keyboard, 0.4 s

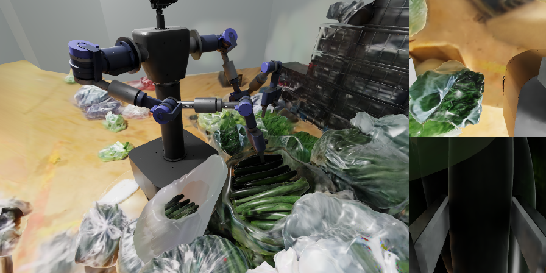R 289 670 785, 33 93 -16, 11 -21 -97, 40. L 421 623 1184, -1 100 -1, -77 -1 -64, 90. Camera 1411, 0 56 83, 100 0 0

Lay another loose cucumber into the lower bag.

R> a24 r41 s28 e1 j1 x40
